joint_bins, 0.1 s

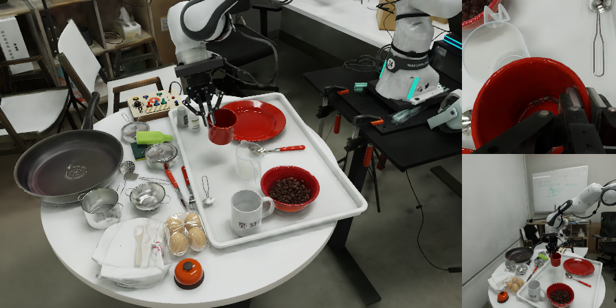R joints -1 49 -12 -85 46 113 65, 670 5 154, -6 56 -82, 98 -13 -16, 10. Camera 926 915 812, -26 -73 -63, -94 33 0

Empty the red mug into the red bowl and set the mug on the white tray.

140 124 125 125 114 131 131 0
